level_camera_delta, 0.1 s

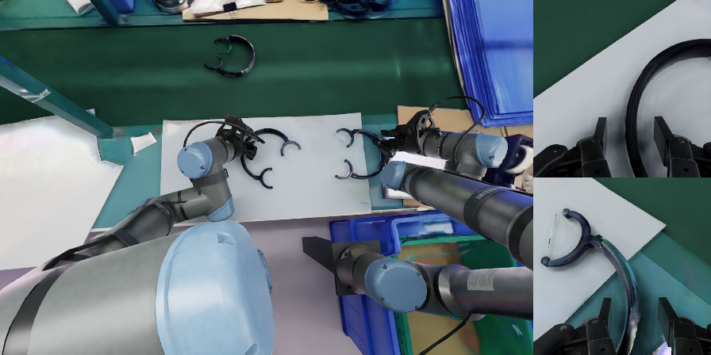R 416 754 284, -40 82 41, 70 -1 71, 42. L -44 754 270, 33 82 46, 81 0 -58, 42. Camera 789, 3 98 18, 100 -3 0

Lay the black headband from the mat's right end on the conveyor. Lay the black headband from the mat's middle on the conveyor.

R497505502500500500460 L502505503500500500460
